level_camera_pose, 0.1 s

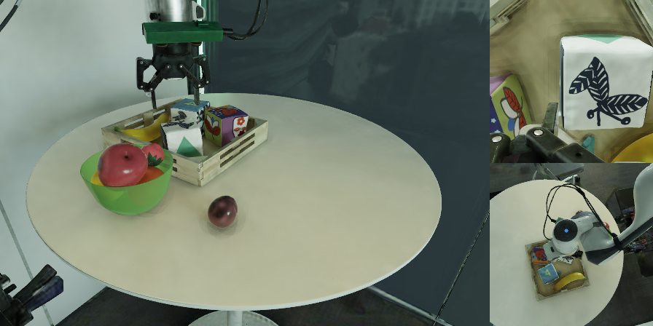R -143 243 677, 0 100 0, -93 0 -36, 88. Camera 368, 2 49 87, 100 -3 0
R464561419500600500407500464088

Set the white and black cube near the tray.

R466566419500600500407500463088
